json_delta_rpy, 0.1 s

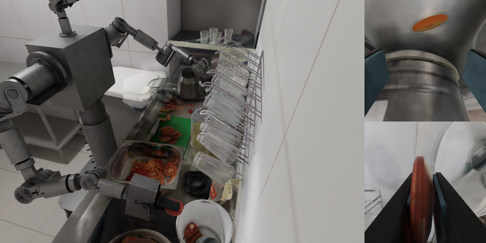R 604 -446 246, 97 8 -21, -20 -13 -97, 10. L 580 550 79, 23 31 -92, -81 59 -1, 70. Camera 726 -793 888, -21 75 -63, 96 27 0

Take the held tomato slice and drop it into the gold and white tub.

{"right": {"grip": 0.11}, "left": {"position": {"x": 0.7, "y": -1.5, "z": 0.3}, "grip": 0.77}}
